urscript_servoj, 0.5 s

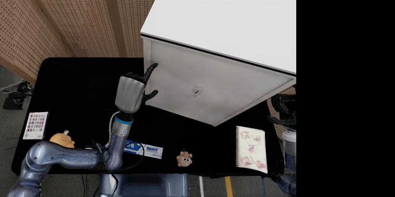R joints 18 -76 14 -54 -88 100 105, 377 -394 470, 0 84 54, 87 -27 41, 91, tips -12 81 134, -17 156 142, -21 85 84, -35 80 71, -51 87 61. L joints -72 -108 -18 -78 64 100 28, 473 -58 422, 61 -71 -35, 52 2 86, 89, tips -18 84 133, -12 158 137, 6 84 83, 22 84 71, 39 90 64. Camera 218 -34 886, 38 -1 -93, 0 -100 1
servoj([0.3153, -1.3237, 0.2483, -0.9394, -1.5346, 1.7375, 1.8336]) # right
rq_move(14) # right
set_thumb([-0.012, 0.081, 0.134]) # right
set_index([-0.017, 0.156, 0.142]) # right
set_middle([-0.021, 0.085, 0.084]) # right
set_ring([-0.035, 0.080, 0.071]) # right
set_little([-0.051, 0.087, 0.061]) # right
servoj([-1.2497, -1.8919, -0.3060, -1.3592, 1.1113, 1.7480, 0.4929]) # left
rq_move(17) # left
set_thumb([-0.018, 0.084, 0.133]) # left
set_index([-0.012, 0.158, 0.137]) # left
set_middle([0.006, 0.084, 0.083]) # left
set_ring([0.022, 0.084, 0.071]) # left
set_little([0.039, 0.090, 0.064]) # left

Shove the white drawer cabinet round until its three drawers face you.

servoj([0.3278, -1.3159, 0.2374, -0.9892, -1.5732, 1.7730, 1.8002]) # right
rq_move(2) # right
servoj([-1.2271, -1.8607, -0.3006, -1.3559, 1.1054, 1.7441, 0.4828]) # left
rq_move(0) # left
set_thumb([-0.017, 0.084, 0.132]) # left
set_index([-0.012, 0.157, 0.137]) # left
